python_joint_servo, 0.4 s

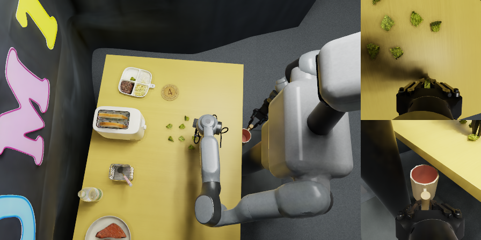R joints 51 -67 -145 102 -14 19 -29, 38 -169 -84, 40 58 -71, 82 -57 0, 22. L joints 7 -76 65 -93 -145 16 -68, 266 -125 12, -11 -23 -97, -12 -96 24, 15. Camera 391 251 1391, 3 -28 -96, -100 -9 0
right.servo_j([0.888, -1.168, -2.538, 1.782, -0.236, 0.327, -0.510])
right.gripper.move(0.022)
left.servo_j([0.120, -1.320, 1.143, -1.624, -2.534, 0.285, -1.188])
left.gripper.move(0.015)

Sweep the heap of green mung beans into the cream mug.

right.gripper.move(0.000)
left.servo_j([0.165, -1.310, 1.169, -1.712, -2.561, 0.227, -1.227])
left.gripper.move(0.016)
